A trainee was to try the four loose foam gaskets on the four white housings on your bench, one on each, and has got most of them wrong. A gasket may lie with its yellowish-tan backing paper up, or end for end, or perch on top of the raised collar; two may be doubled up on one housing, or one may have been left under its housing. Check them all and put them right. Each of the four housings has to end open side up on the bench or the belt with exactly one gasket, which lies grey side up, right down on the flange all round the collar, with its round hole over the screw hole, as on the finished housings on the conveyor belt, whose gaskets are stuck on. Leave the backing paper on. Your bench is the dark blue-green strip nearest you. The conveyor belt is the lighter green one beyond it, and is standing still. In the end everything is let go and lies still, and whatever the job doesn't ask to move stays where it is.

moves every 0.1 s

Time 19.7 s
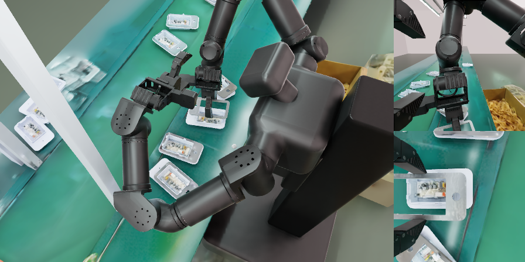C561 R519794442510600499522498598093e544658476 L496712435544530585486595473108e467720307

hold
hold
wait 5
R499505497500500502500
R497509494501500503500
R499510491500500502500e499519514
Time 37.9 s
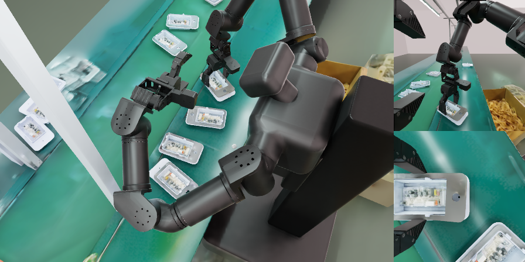C561 R526804487501600500414500449093e568664494 L496712435544530585486595473108e467720307

R499504500
R500502499
R501500498
R502500497
R503500497
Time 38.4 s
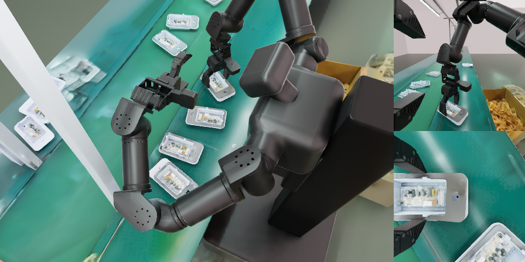C561 R526805486500600500414500449093e568664495 L496712435544530585486595473108e467720307

R503500497
R502499497
R501500499501500501500
hold
R500501500502500501500
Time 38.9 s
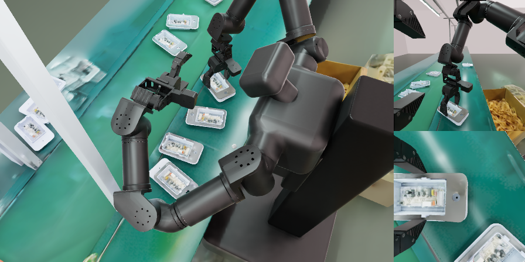C561 R526805486499600501414500450093e568663494 L496712435544530585486595473108e467720307

R500502501503500502500e496497497
R500501500503499502500
R500500501503499501500
R500500501
R500501500
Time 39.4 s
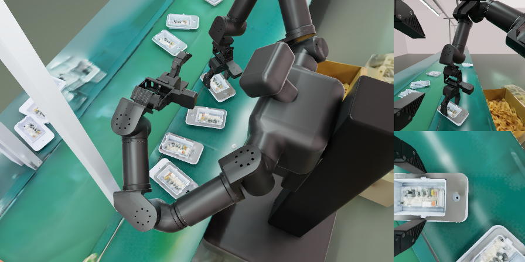C561 R526805486497600505414500449093e567663494 L496712435544530585486595473108e467720307

R500501500500500501514
R500501500500500500514
R501500500501500500512
R500500500501500500506
hold
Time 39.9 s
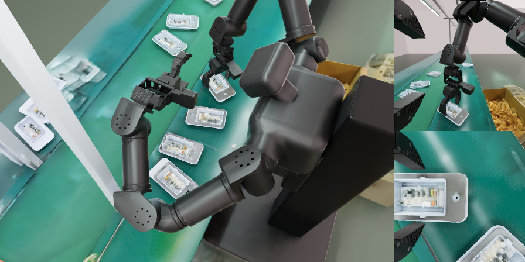C561 R526805486497600505414500449107e568662493 L496712435544530585486595473108e467720307

hold
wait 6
R500489500
R501479499
R499465499
R500457499
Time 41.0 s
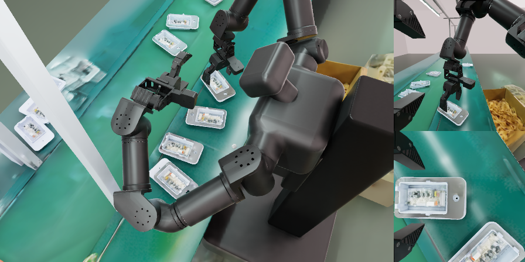C561 R527796485498600505414501449107e572656491 L496712435544530585486595473108e467720307

R497453501
R498453502e519467479
R498472502e509479485
R498490503
hold
